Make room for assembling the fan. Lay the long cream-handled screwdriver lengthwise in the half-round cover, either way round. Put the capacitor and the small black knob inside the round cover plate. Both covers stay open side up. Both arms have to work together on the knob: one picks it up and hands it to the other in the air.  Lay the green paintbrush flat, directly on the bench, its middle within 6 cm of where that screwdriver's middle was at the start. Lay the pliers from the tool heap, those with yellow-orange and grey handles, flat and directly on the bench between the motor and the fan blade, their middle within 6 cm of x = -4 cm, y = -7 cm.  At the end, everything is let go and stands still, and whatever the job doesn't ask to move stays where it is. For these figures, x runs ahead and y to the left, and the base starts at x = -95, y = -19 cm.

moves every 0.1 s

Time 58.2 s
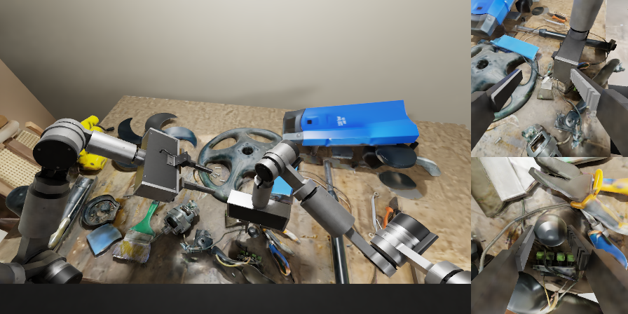C549 R516672322494600500597506475035e577614286 L489620333576564512515501401058e404619283 E500548

R484487510501496507490
R496497503
hold
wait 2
R495493501499498503490e500498502
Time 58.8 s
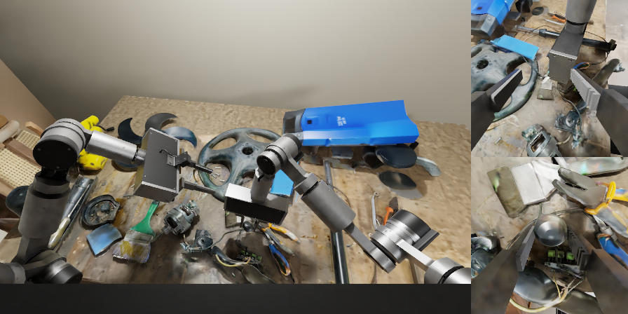C549 R514670324490599501597510476035e577613287 L489620333576564512515501401058e404619283 E500548

R482475505497492512490e503494507
R469451512497485523490e507489513
R462429518500482532490e509486516
R466417521503482534490e510485516
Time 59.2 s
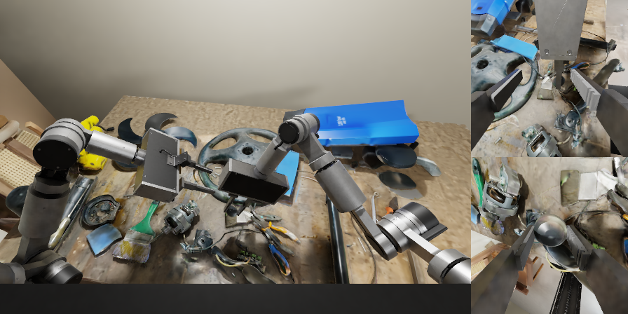C549 R499646328455589491589545500035e579609292 L489620333576564512515501401058e404619283 E500548

R476420520506485530490e508485515
R487445513505491520490e506490509
R496478505502497507490e502496504
R499496501
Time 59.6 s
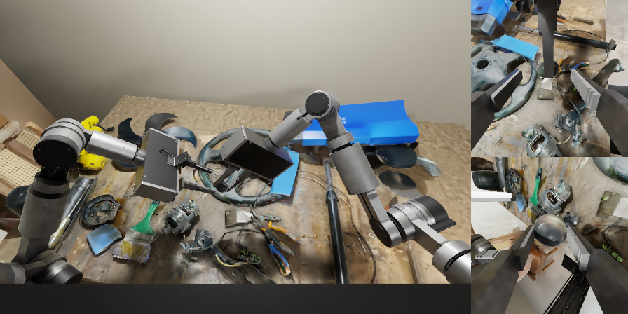C549 R494627333436576490575565512035e581605296 L489620333576564512515501401058e404619283 E500548

hold
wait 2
R493493499
R486486498
R484484497
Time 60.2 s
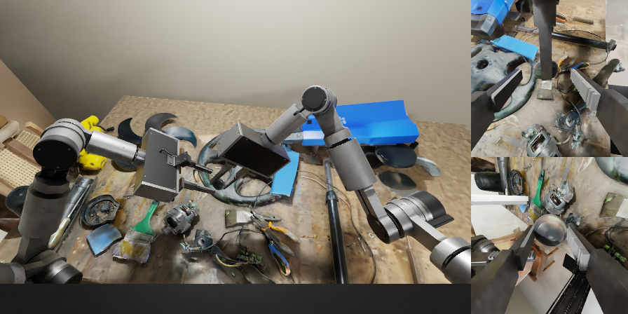C549 R491624333436576490576564511035e578603297 L489620333576564512515501401058e404619283 E500548

R484484497
R487488498
R490491498e484496497
R495496499e488499496
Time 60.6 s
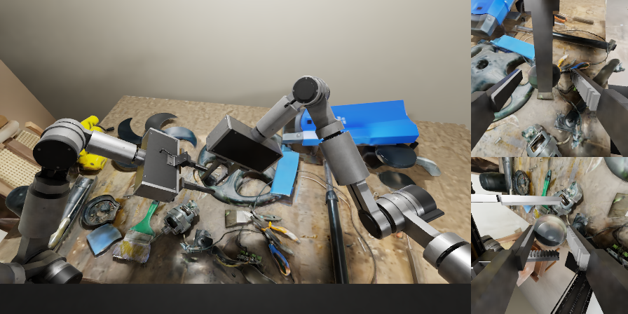C549 R486619333437577490576564511035e573599298 L489620333576564512515501401058e404619283 E500548

R497499499
hold
hold
hold
L500500499500500500460
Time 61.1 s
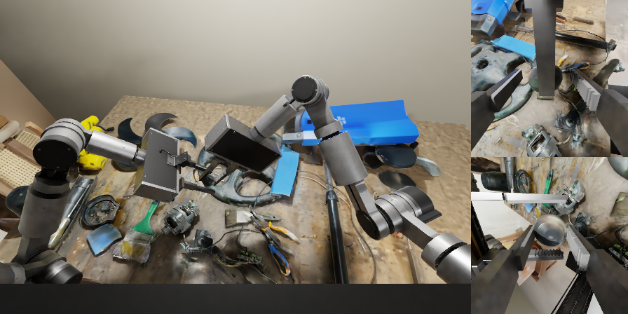C549 R486618332436576490576564511035e572599297 L489620333576564512515501401053e404619283 E500548

L500500500500500500460
L500500500500500500460
L500500500500500500465
L500501500500500500466
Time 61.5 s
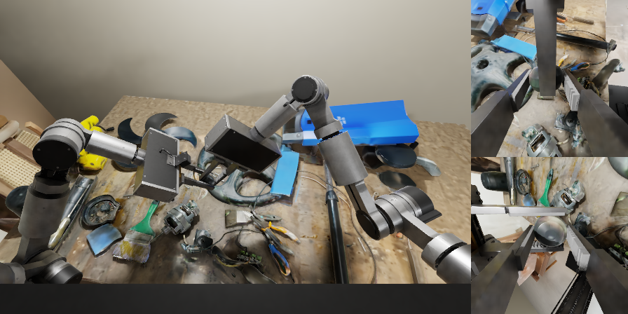C549 R486618332436576490576564511035e572599297 L489620333576564512516501401034e404619283 E500548

L500500500500501500467
L500500500500500500467
hold
hold
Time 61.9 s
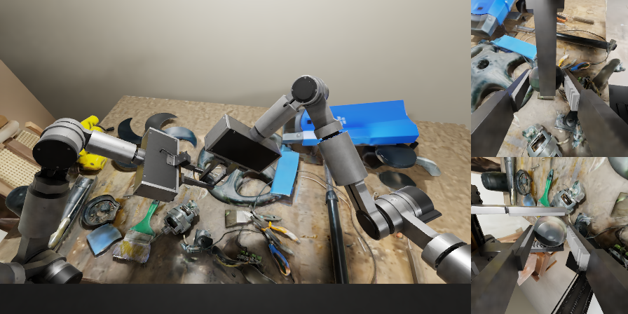C549 R486618332436576490576565512035e572599297 L489620333576564512516501401034e404619283 E500548

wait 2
R500500500500500500518
R500500500500500500518
R500500500500500500514
hold
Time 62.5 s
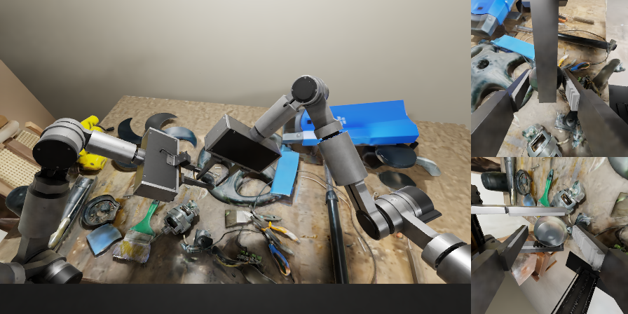C549 R486618332436576490576565512051e572599297 L489620333576564512516501401034e404619283 E500548

hold
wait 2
R505495501
R509489501
R511487502
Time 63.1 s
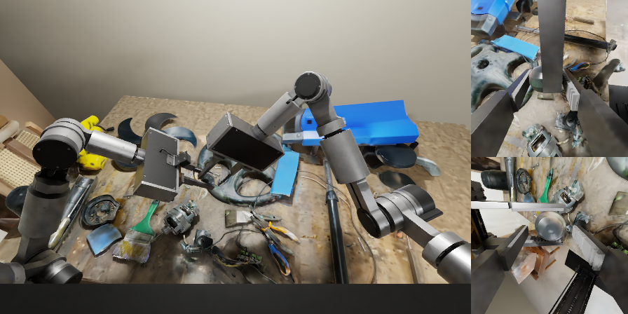C549 R488616332437577489576564512051e573598298 L489620333576564512516501401034e404619283 E500548

R512486502
R516480503e500494504
R521475504e500491505
R512486502
